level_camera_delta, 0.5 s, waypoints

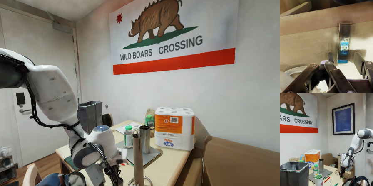R -130 549 524, 13 98 12, -67 0 74, 42. Camera 566, 0 11 99, 100 2 0

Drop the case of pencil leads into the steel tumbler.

R500500500500500500458
